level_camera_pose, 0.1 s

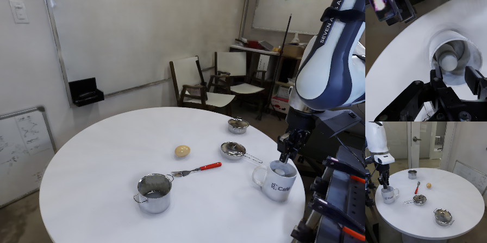R 329 379 508, 0 100 1, -85 1 -52, 37. Camera 513, 2 47 88, 100 -5 0
R582595377500600501415501448037

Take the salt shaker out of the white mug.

R581596376500600500407500463037
